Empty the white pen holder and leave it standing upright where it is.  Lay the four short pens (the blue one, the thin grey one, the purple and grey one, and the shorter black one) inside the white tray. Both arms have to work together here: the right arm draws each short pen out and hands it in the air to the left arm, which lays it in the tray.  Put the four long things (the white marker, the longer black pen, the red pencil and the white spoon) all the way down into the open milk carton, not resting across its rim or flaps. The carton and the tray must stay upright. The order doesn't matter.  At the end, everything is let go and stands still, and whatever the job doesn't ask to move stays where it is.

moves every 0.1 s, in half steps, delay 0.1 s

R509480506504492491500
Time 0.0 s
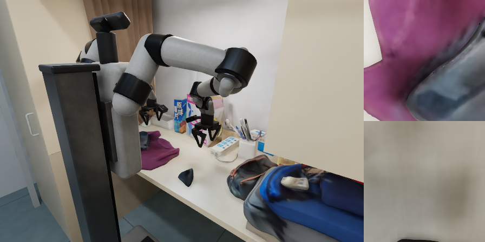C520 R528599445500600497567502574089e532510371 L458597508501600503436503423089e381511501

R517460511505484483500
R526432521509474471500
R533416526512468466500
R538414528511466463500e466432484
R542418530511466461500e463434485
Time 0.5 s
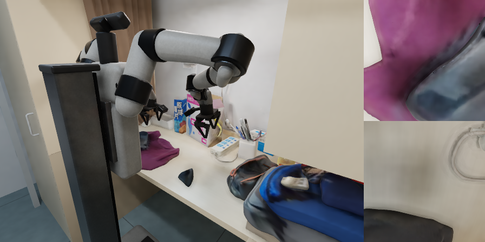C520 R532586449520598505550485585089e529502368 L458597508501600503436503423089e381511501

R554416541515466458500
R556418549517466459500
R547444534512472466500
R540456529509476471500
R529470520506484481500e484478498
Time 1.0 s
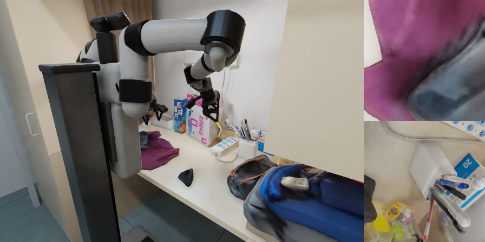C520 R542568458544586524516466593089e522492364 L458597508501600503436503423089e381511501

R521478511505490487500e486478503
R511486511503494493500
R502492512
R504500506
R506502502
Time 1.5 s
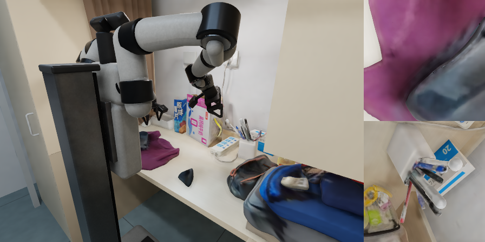C520 R545564460550582529507462592089e519489363 L458597508501600503436503423089e381511501

R506502502
R504500502
hold
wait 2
R530492510491506511500
R559482520483512521500
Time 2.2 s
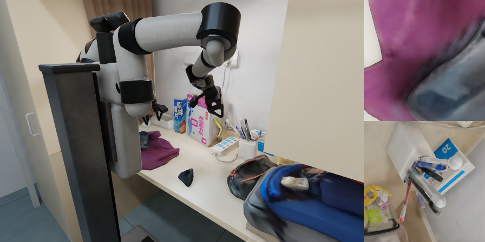C520 R546565460548583528508464593089e520489365 L458597508501600503436503423089e381511501

R595476526474520528480
R601490528465520540480
R597510526466520540460
R580528526471516536460
R542552513479508524470
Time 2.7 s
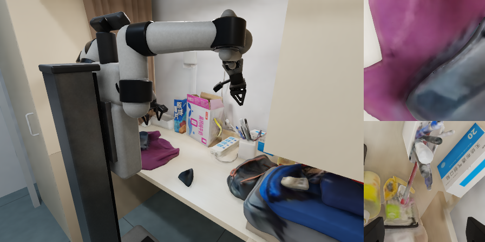C520 R572558468528596502530489595045e528492380 L458597508501600503436503423089e381511501

R514564503488502513490
R499548497493500506500
R502530496
R502514494
R503506497
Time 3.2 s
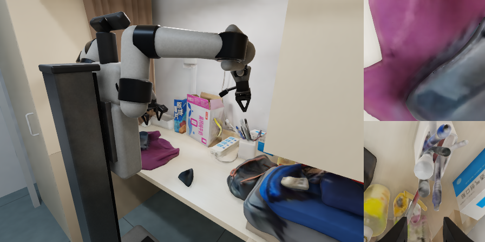C520 R576568469519598495533499594024e532498389 L458597508501600503436503423089e381511501

R501504498
R501504498
R501504498
R501504498
R501504498
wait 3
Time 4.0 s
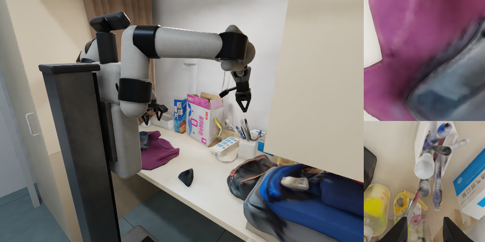C520 R576568469519598494533499594024e533499389 L458597508501600503436503423089e381511501

hold
R503514499
R505526498
R507542494
R509546495498498499500
R509542495
R505534498
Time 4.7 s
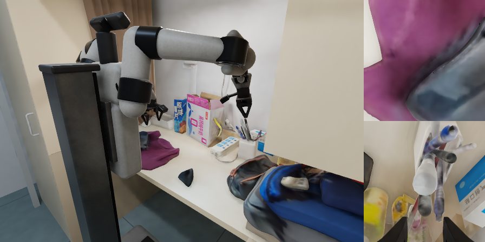C520 R578576468520598494533499594024e533501390 L458597508501600503436503423089e381511501

R503520499
R503512499
R502504501500500500495
R500502500500500500495
R500500500500500500491
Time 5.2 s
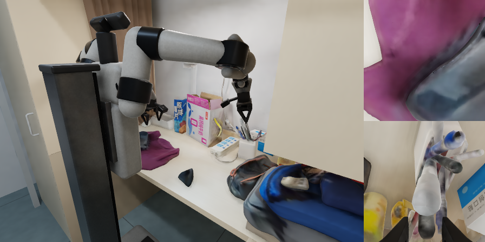C520 R579580468520598494533499594021e534503390 L458597508501600503436503423089e381511501

R500500500499500502491
R500500500500500500493
R500500500500500500495
R500498500500500500495
R500498500500500500495
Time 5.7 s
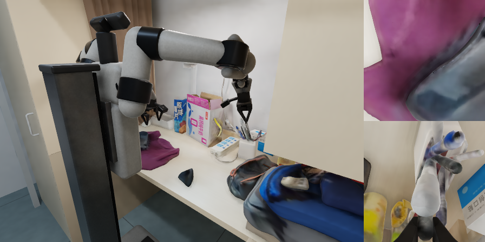C520 R579580468520598494533499594010e534503391 L458597508501600503436503423089e381511501

R500498500500500500495
R500500500500500500506
hold
hold
hold
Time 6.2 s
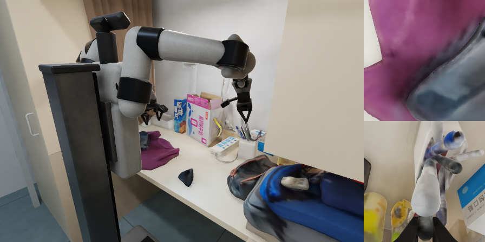C520 R579580468520598494533499594009e534503390 L458597508501600503436503423089e381511501

hold
R500492500
R499486502
R492460503
R487438501
R481404505
R477388508
R473382508
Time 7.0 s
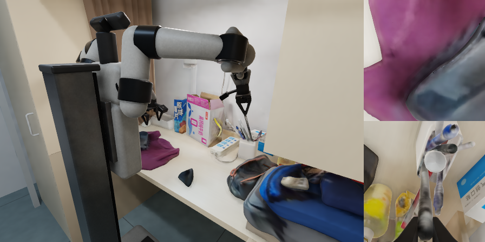C520 R576568468520598493533501595009e532498388 L458597508501600503436503423089e381511501

R472384506504502500500
R458392507517504500500
R447398509530506499500
R436402513545508496500e460452434
R433402516552512495500e456456428
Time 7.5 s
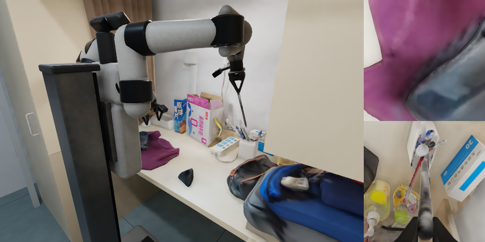C520 R565542471520598507535486593009e527488381 L458597508501600503436503423089e381511501

R432408518548514498500
R432414524547512502500
R435428543540514508500
R437434559533516514500
R436452584523516522500
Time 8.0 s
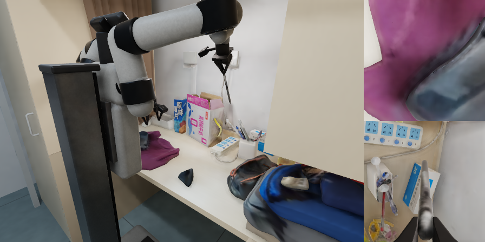C520 R549522479521588542548453574009e520481371 L458597508501600503436503423089e381511501

R432468600514514529500
R441480599510512530500
R451486588506512528500
R467498560503508520500
R475498540501504513500
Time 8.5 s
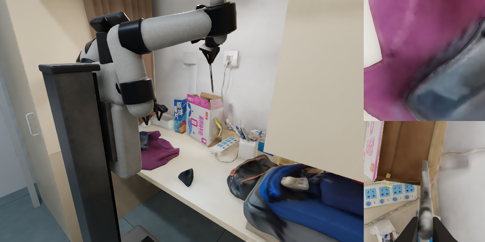C520 R535514500508586550567458562009e524481389 L458597508501600503436503423089e381511501

R488498519501502507500
R498496506
hold
hold
hold
hold
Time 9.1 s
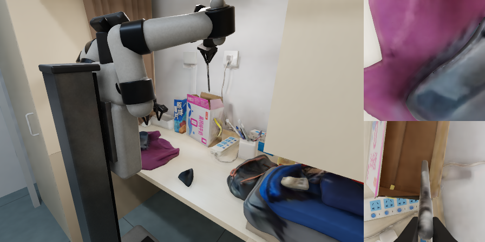C520 R533514503505587550569461561009e524482393 L458597508501600503436503423089e381511501

hold
hold
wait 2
R502528512495504502500
R504556521488506504500
R504594532481508505500
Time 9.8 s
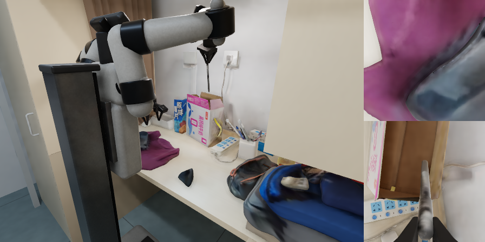C520 R533516505505587549571462560009e525483396 L458597508501600503436503423089e381511501

R507618535476510505500
R504624538475510507500
R503620540475510507500
R501618541475510507500
R497620540475510507500
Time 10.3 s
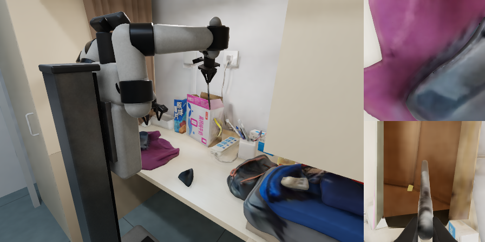C520 R537543514504595532579478557009e525492414 L458597508501600503436503423089e381511501

R495616535475510507500
R494612532477508508500
R495594524482506508500
R492582519484504508500
R495564511486502507500
